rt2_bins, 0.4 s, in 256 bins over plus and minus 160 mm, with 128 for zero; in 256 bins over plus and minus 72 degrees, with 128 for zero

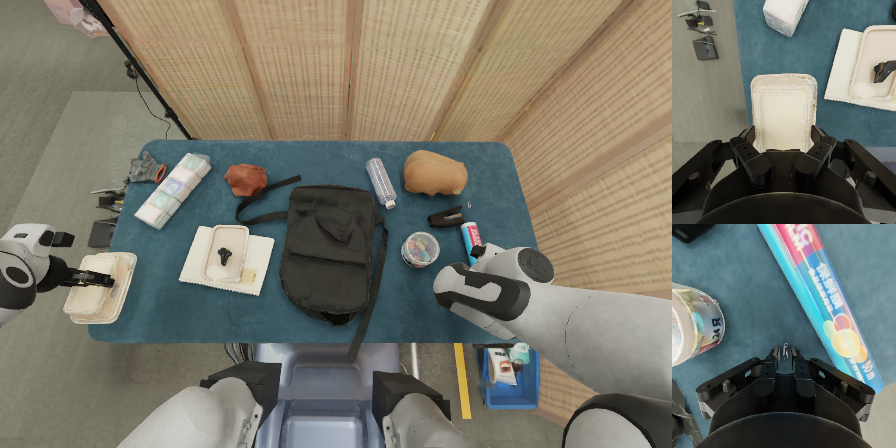R 358 -374 23, 0 1 -100, -39 -92 -1, 18. L 275 585 170, -1 3 -100, 7 -100 -3, 85. Camera 224 -11 835, 36 2 -93, 8 -100 1

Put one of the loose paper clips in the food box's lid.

0 126 129 132 128 128 128 200 128 128 128 128 128 128 0
